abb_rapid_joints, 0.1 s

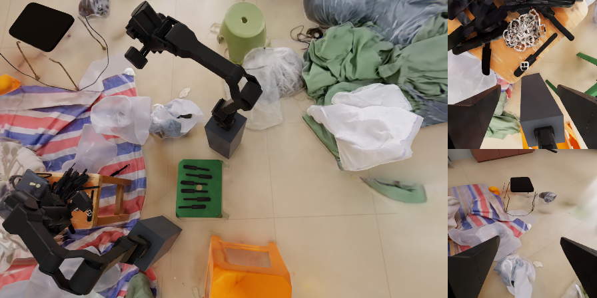R joints 1 68 74 -43 0 -1, 351 -306 292, 80 1 -60, 2 -100 2, 86. L joints 2 86 64 -70 -1 15, 242 321 97, -2 1 -100, -23 -97 -1, 77. Camera -184 -12 990, 12 -19 -97, -84 -55 0
T_ROB_R: MoveAbsJ [0.7,68.5,74.4,-43.3,0.2,-1.1], vmax, fine, tool0;
T_ROB_R: g_MoveTo 85.8;
T_ROB_L: MoveAbsJ [1.7,85.5,64.2,-70.2,-1.0,15.3], vmax, fine, tool0;
T_ROB_L: g_MoveTo 76.8;

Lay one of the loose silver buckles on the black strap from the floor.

T_ROB_R: g_MoveTo 86.0;
T_ROB_L: MoveAbsJ [1.5,84.9,64.7,-71.1,-1.0,15.0], vmax, fine, tool0;
T_ROB_L: g_MoveTo 77.9;
